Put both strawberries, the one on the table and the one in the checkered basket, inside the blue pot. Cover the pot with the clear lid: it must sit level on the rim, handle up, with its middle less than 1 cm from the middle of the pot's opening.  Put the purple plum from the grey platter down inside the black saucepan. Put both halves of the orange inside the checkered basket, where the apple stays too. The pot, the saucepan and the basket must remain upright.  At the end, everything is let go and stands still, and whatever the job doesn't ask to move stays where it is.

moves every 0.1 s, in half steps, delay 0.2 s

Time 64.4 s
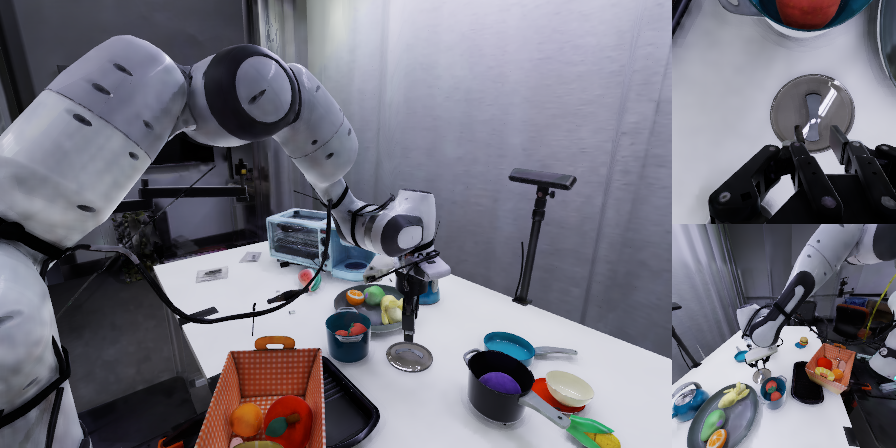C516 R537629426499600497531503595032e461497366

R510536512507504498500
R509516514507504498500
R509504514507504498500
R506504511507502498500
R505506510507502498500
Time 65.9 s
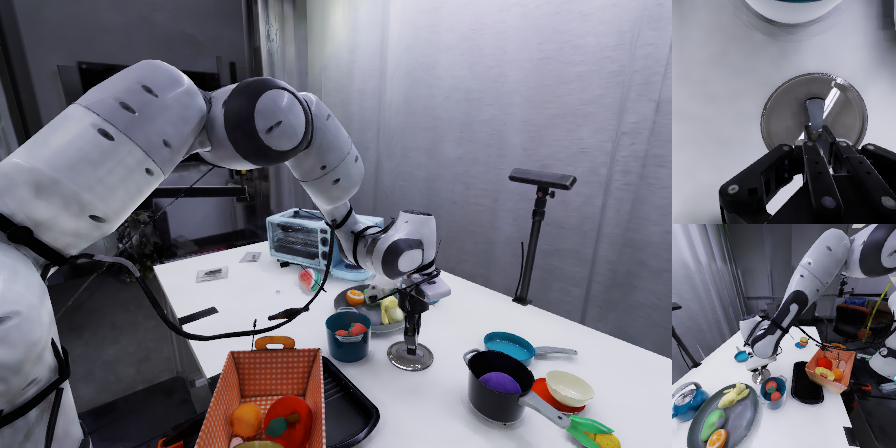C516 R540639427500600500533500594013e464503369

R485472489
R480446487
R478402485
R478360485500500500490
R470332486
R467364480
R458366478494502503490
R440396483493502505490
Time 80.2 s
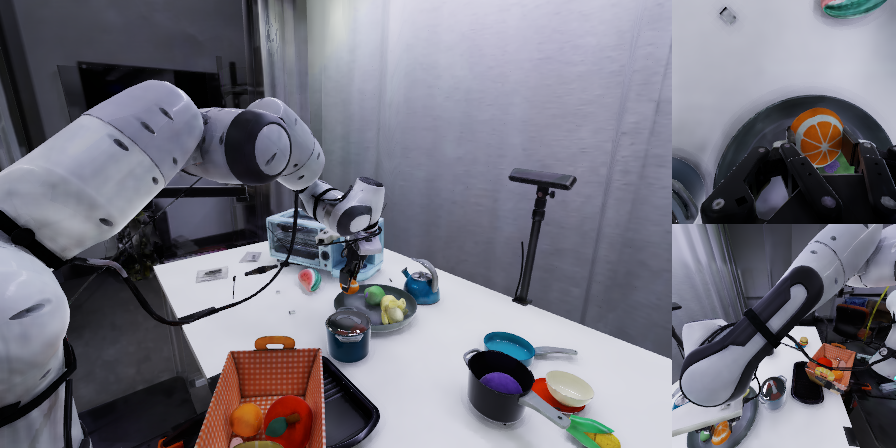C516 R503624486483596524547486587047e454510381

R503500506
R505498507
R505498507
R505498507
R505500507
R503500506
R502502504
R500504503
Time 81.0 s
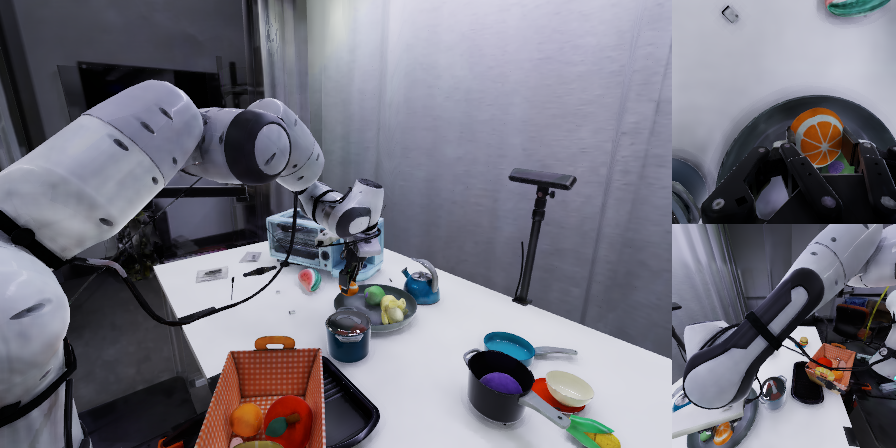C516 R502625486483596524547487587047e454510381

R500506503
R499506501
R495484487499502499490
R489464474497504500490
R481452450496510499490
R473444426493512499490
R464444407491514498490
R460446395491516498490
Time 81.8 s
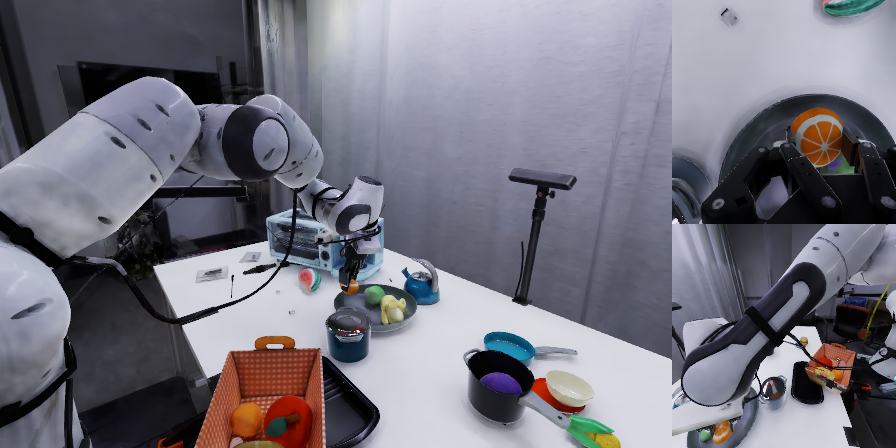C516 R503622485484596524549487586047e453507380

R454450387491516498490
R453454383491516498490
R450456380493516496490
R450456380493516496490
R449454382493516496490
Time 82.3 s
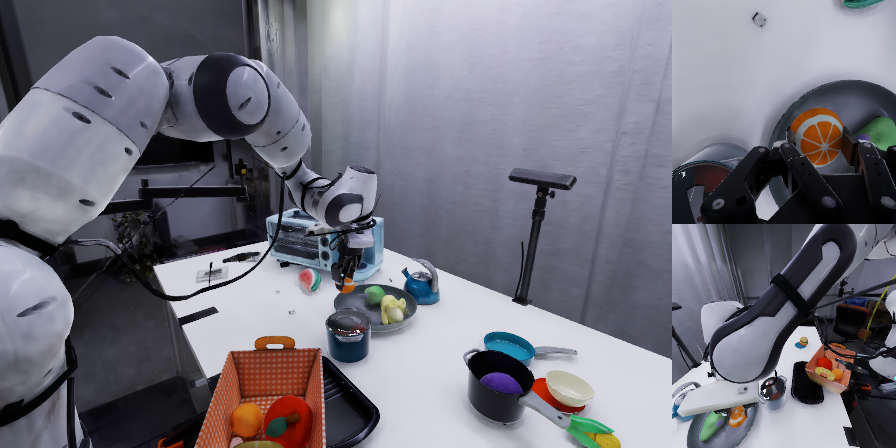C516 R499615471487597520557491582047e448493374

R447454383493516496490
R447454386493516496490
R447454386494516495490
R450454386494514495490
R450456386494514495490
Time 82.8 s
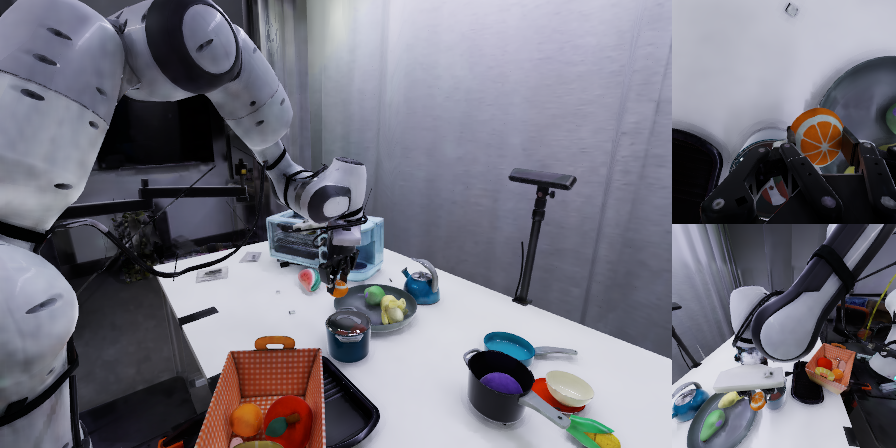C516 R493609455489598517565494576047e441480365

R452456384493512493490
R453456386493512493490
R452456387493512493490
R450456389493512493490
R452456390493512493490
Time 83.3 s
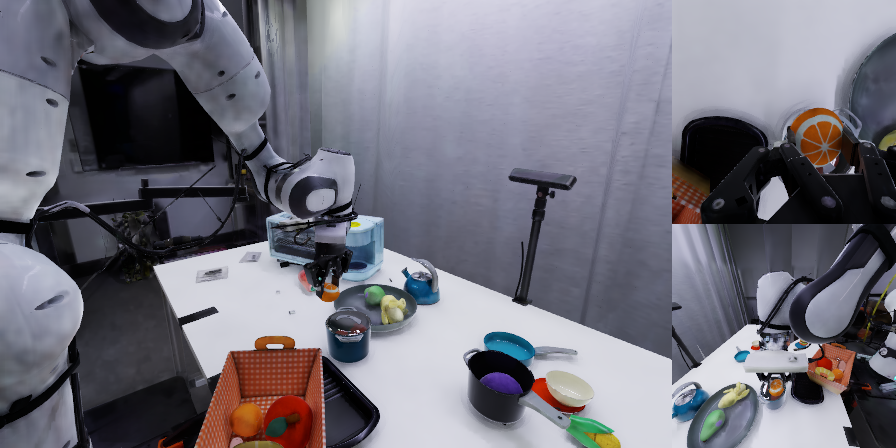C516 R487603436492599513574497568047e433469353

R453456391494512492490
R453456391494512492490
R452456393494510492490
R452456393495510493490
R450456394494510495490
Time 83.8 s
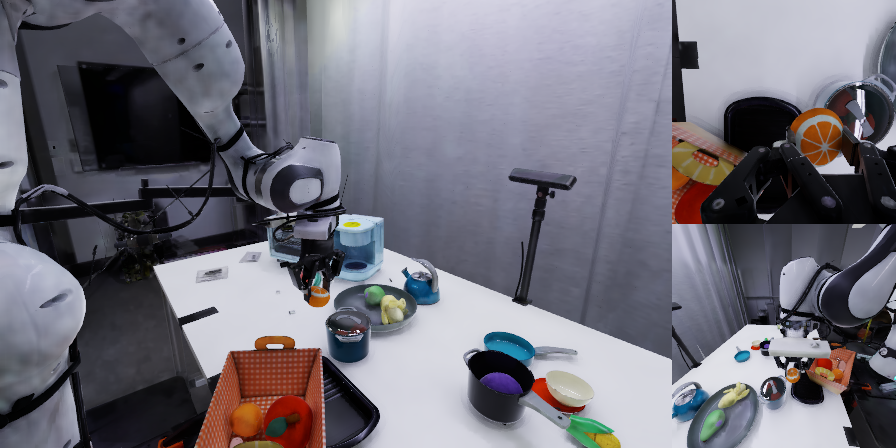C516 R482598422494599509580499561047e427463342

R450456392494512495490
R452456390494512495490
R454456387493512493490
R456456386493510493490
R457458387493510493490
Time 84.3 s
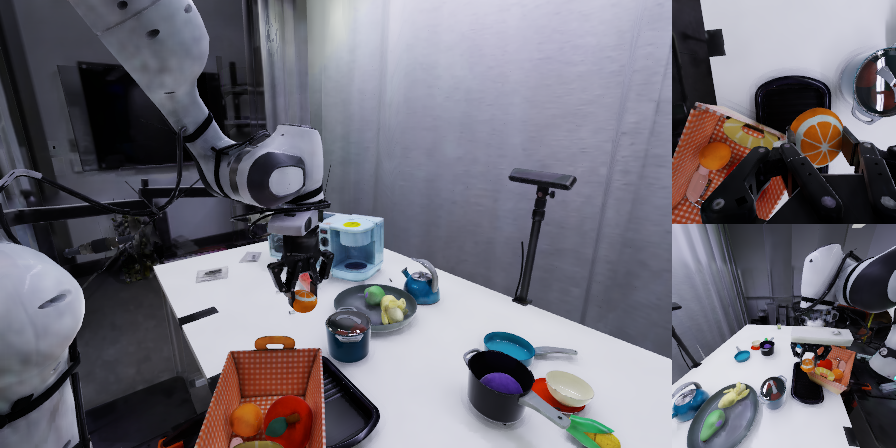C516 R476592406497600505585500553047e420458326

R457462387493510493490
R460486395493510493490
R465510402494508492490
R474542425495504493490
R482568446497500492490
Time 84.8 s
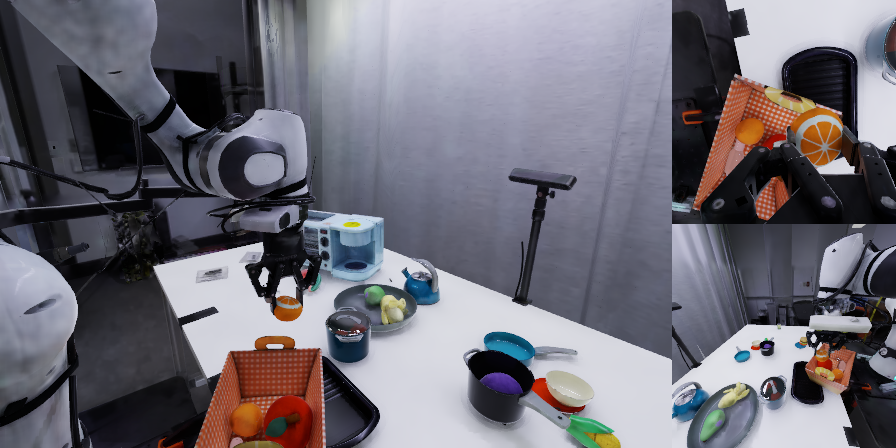C516 R470588388497600502590502544047e412457311

R492584468498498490490
R498594479497496492490
R502602486495496493490
R504604490497494494490
R504606493497494494490
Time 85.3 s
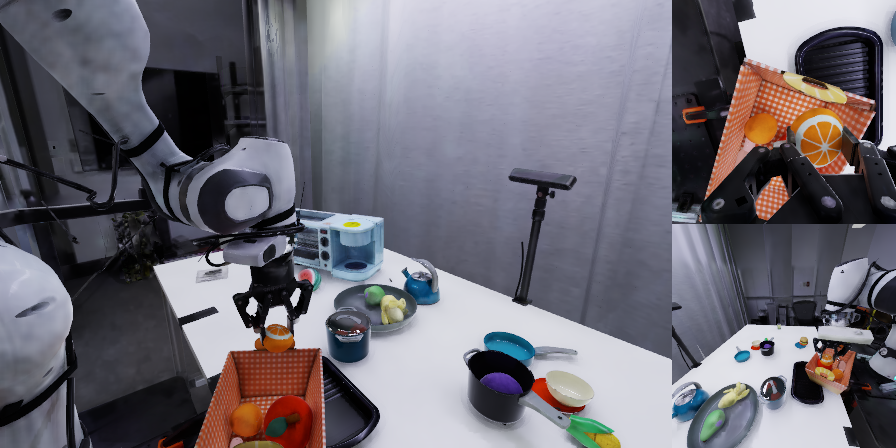C516 R467599383498600502591501542047e413457313

R503608494497494497490
R500598497497494497490
R499590499499494499490
R496562502499492499490
R496538504500492500490
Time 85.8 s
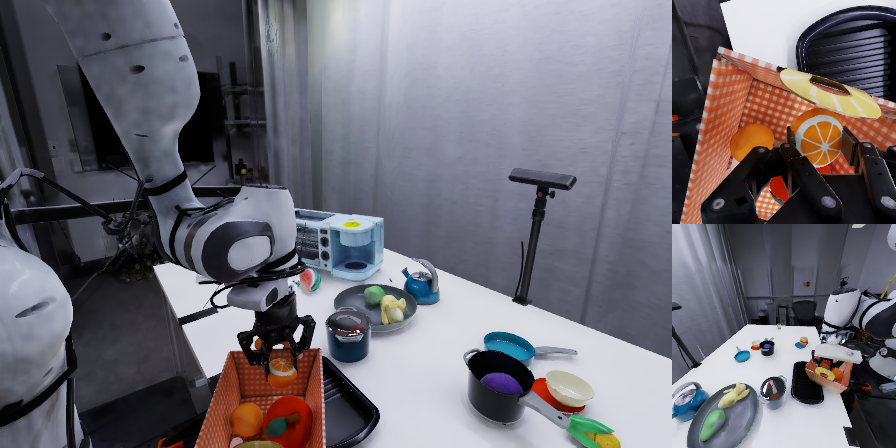C516 R468618381500600500591500540047e424459331

R496518507501490499490
R495506509504490498490
R493500507504490498519
R492496503503490500519
R493496502501492499519
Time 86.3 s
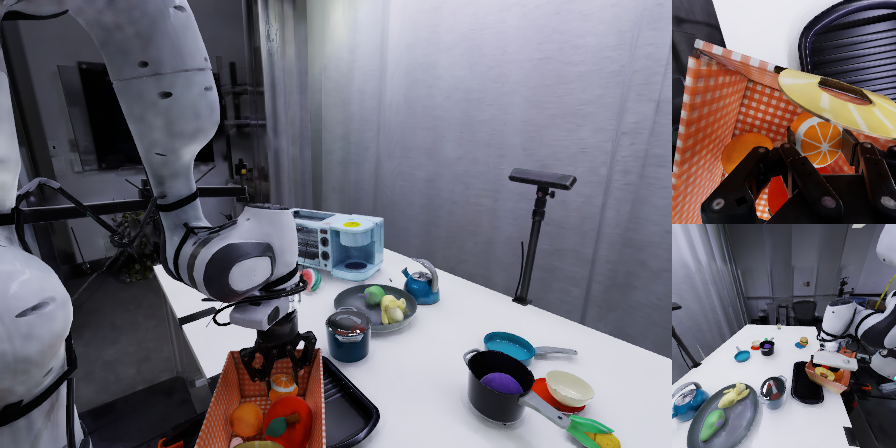C516 R468623380499600499591501540047e429462338

R492496500501492499512
R490472499501492499500
R489450498501492499500
R489412498501492499500
R488380495501492499500
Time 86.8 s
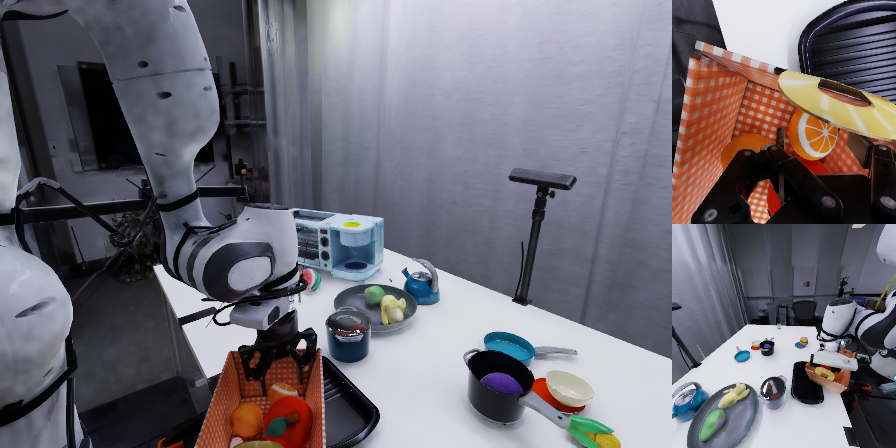C516 R468623381499600499591501541066e428461337

R490356493503494497500
R493346490503494497500
R500346492503496497522
R507350495501496496522
R507394493500496494519
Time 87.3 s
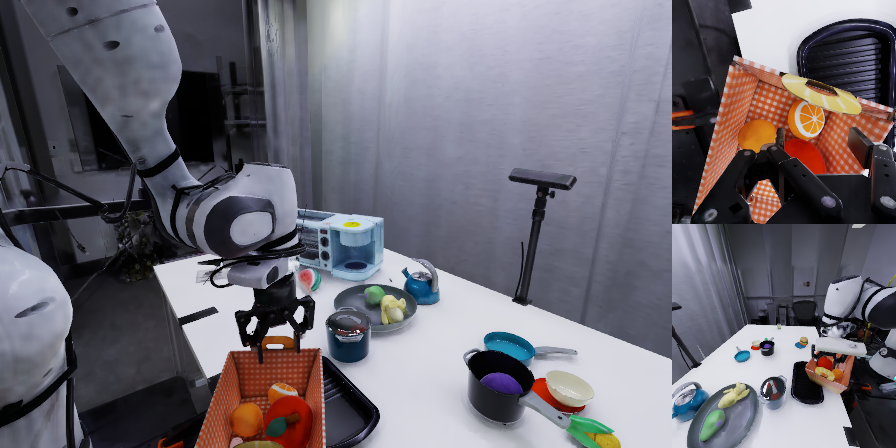C516 R467604383498600500591502542067e417457320

R505438488498496493510
R502474483495494493500
R501494482494494495500
R501500482494496495500
R501500482494496495500
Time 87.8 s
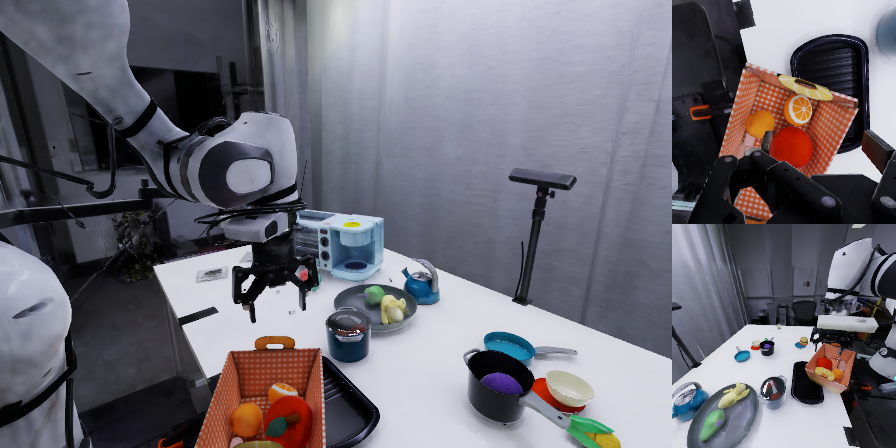C516 R468589385498600502591501542088e407458306

R501498484496496496500
R500498489
R498498493
R497496497
R497496497
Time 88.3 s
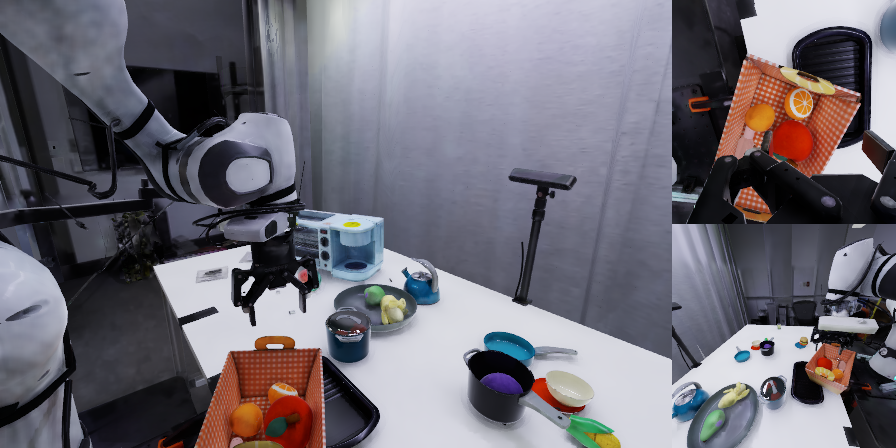C516 R469589383499600499590501544088e406458306

hold
hold
hold
hold
hold
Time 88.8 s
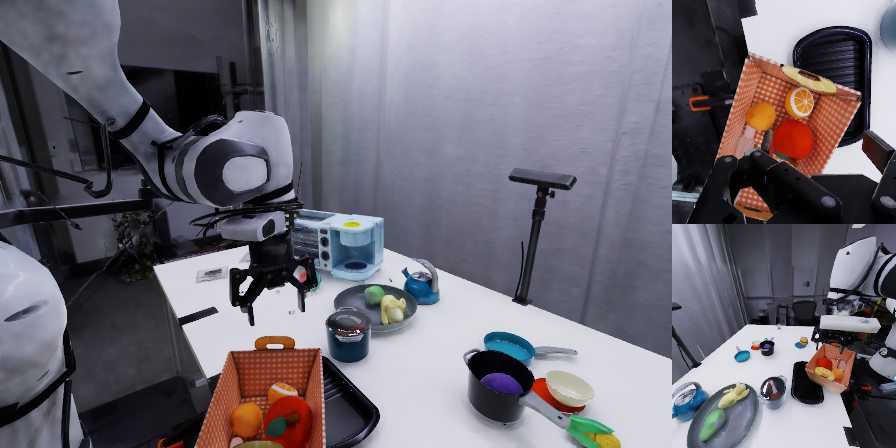C516 R468588382500600500590500544088e405458305

hold
hold
hold
hold
hold
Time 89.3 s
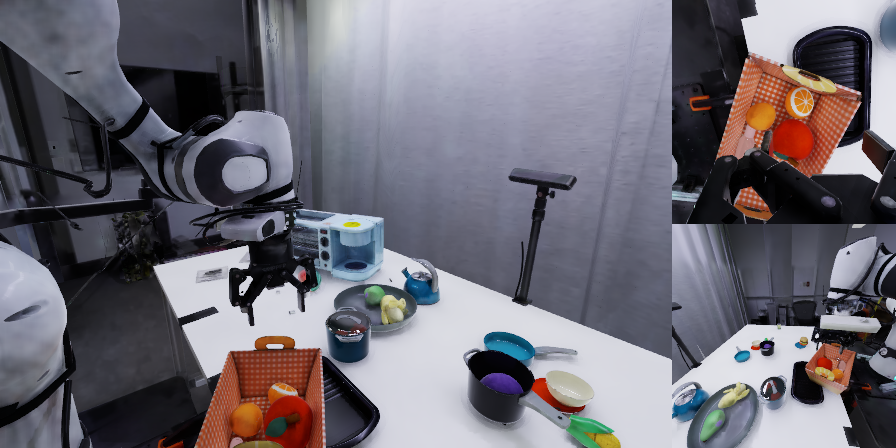C516 R468588382500600500590500544088e405458305

hold
hold
hold
hold
hold
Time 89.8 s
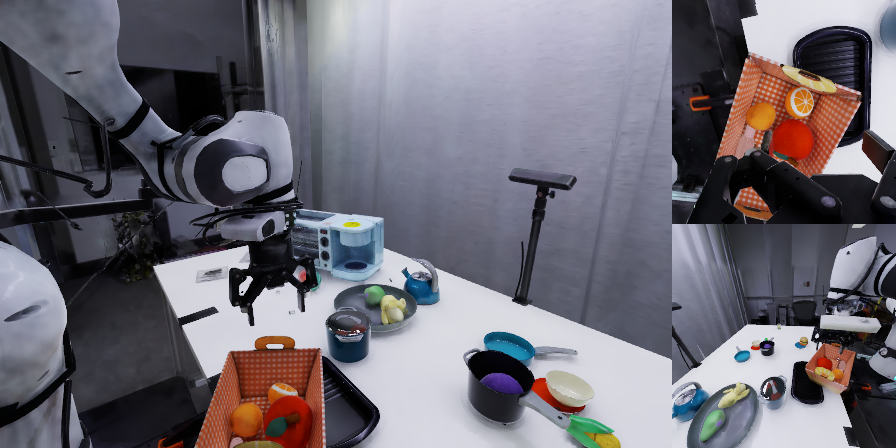C516 R468588382500600500590500544088e405458305

hold
hold
hold
hold
hold
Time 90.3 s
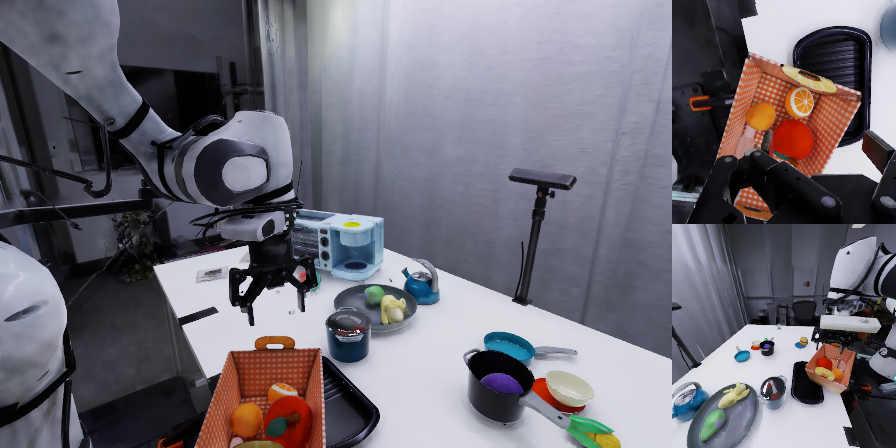C516 R468588382500600500590500544088e405458305

done
